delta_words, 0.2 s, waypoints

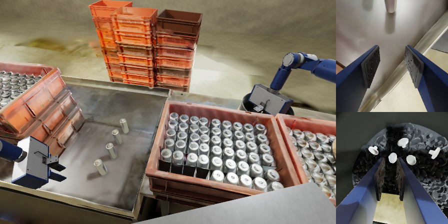R 422 583 494, -11 97 -20, -40 14 90, 16. L -420 624 270, 21 97 11, 45 1 -89, 37. Base. Head -12 46. Camera 721, 0 71 70, 100 -1 0

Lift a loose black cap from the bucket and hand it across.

R right 1 down 4 tipaway 0 close 1 L right 0 tipaway 0 close 1 B500500500
